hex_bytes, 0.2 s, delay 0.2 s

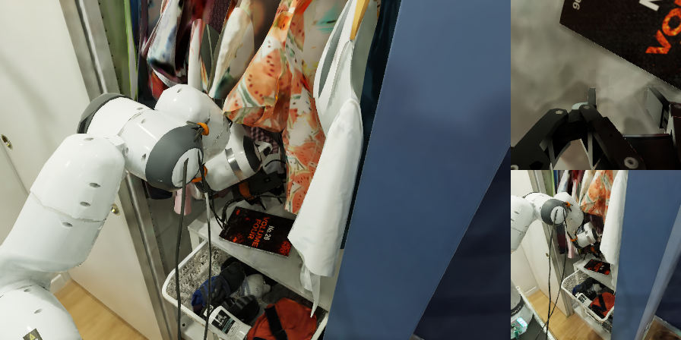R 54 877 892, 43 90 4, -90 43 -8, 52. Camera 900, 0 64 77, 100 0 0

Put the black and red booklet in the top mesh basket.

81F8007C6800800800688
